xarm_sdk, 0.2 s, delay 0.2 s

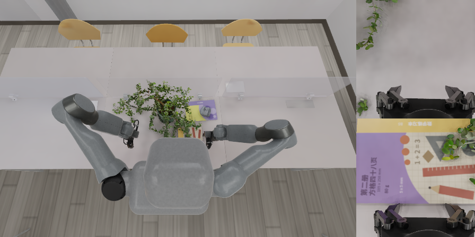R 290 -234 10, 0 22 -97, 100 4 1, 89. L 285 280 93, 0 0 -100, -98 18 0, 89. Camera 12 -38 1338, 33 0 -94, -1 -100 0
right.set_servo_cartesian([289.8, -234.1, 9.5, 179.6, -13.0, 92.6])
right.set_gripper_position(850)
left.set_servo_cartesian([285.0, 280.2, 93.4, -179.8, -0.1, -100.5])
left.set_gripper_position(850)

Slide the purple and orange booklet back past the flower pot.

right.set_servo_cartesian([285.1, -187.1, 9.1, 180.0, -15.4, 91.7])
right.set_gripper_position(847)
left.set_servo_cartesian([285.0, 280.2, 93.5, -179.8, 0.0, -100.5])
